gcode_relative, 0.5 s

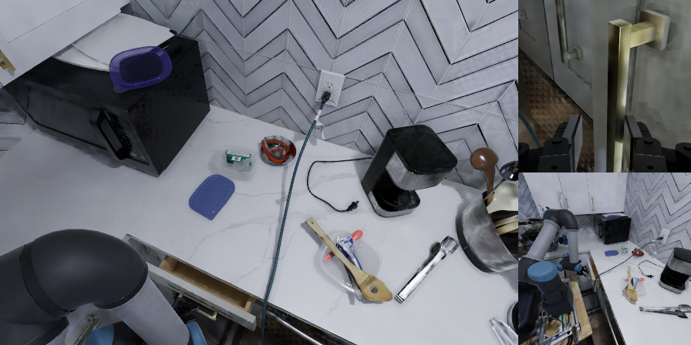R 214 272 -146, 55 -35 -76, 81 0 59, 28. Camera 157 12 827, 53 24 -81, 41 -91 0

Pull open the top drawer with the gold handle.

G91 G1 X-24.5 Y-0.5 Z1.0 A0.0 B2.7 C-0.1 S28.1
